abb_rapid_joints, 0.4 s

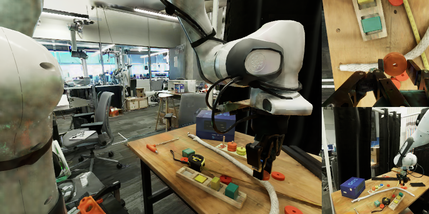R joints 15 12 -37 -137 14 146 64, 462 -194 102, 1 3 -100, 99 -15 1, 35. Camera 34 -300 355, 64 74 -21, 75 -66 -3
MoveAbsJ [14.7,12.4,-36.9,-137.1,14.4,146.4,64.2], vmax, fine, tool0;
g_MoveTo 35.3;

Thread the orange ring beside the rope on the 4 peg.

MoveAbsJ [16.6,19.3,-33.4,-128.4,15.8,143.4,70.7], vmax, fine, tool0;
g_MoveTo 0.1;
